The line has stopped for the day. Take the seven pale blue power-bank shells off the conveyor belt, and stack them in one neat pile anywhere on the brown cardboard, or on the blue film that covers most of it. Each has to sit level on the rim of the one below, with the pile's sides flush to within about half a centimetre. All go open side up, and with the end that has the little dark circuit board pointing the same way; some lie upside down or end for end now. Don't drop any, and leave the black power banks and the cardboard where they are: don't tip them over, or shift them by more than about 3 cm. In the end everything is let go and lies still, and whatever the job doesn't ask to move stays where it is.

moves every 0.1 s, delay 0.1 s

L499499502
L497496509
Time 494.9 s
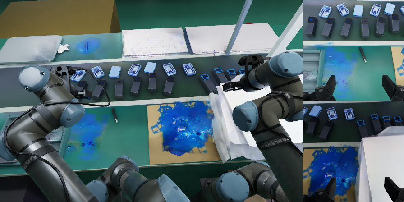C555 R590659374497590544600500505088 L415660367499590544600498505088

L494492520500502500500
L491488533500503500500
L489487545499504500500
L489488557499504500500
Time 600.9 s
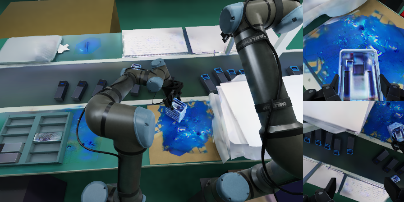C555 R588625421501595533409514461088 L535734400539586468437501423074

L500499500500500500514
L500499500500500500510
L500493500500496500500
L501487501501492500500
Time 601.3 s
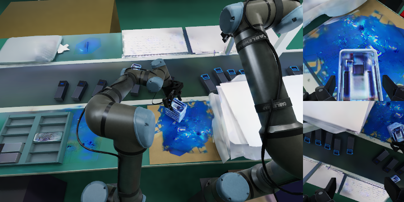C555 R588625421501595533409514461088 L535734400539586468437500422088

L501482501500489500500
L500482501500488500500
L499482501500488500500
L499483501501489500500
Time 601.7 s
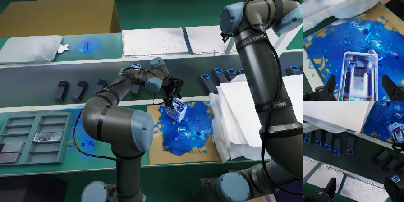C555 R588625421501595533409514461088 L535728400543586474447500415088

L499489501500493500500
L499495501500497500500
hold
hold
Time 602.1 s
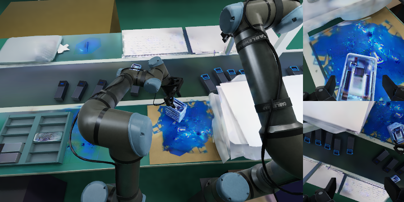C555 R588625421501595533409514461088 L535725400545587477454500411088

hold
L498500505500498500500
L495501518500494501500
L490504538500488503500
L483507558500482505500
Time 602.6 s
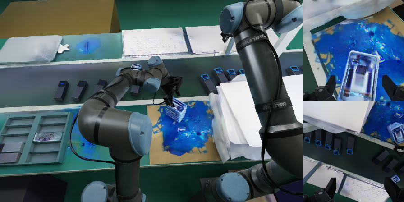C555 R588625421501595533409514461088 L534725404545587479458500409088

L475510574500477506500
L467512587500472506500
L458515596500468505500
L450518602500464505500
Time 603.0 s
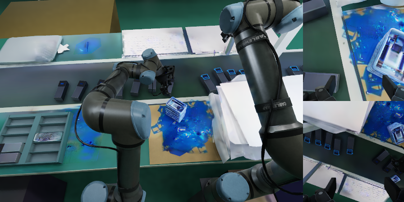C555 R588625421501595533409514461088 L523728431543590493487498401088

L442520603500462504500
L436520603500461503500
L430521598500461502500
L427521591501462501500
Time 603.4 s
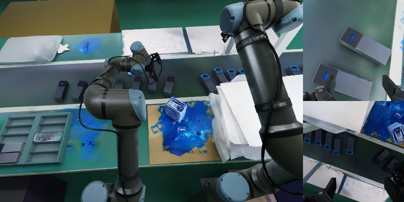C555 R588625421501595533409514461088 L501735467537592512534499406088

L426521581501464500500
L429520571502467499500
L435518559502470499500
L445516546502475499500
